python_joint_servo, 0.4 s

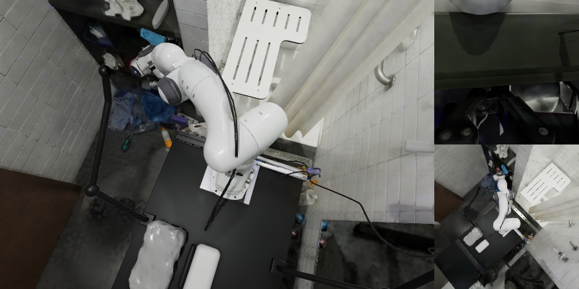R joints 54 95 2 -40 -100 119 -48, 620 550 363, 96 -14 -25, -14 -99 0, 58. Camera -220 14 1390, 29 9 -95, 31 -95 0
arm.servo_j([0.943, 1.664, 0.027, -0.694, -1.744, 2.071, -0.829])
arm.gripper.move(0.058)

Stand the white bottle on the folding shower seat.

arm.servo_j([1.008, 1.479, 0.017, -0.992, -1.744, 2.011, -0.712])
arm.gripper.move(0.018)
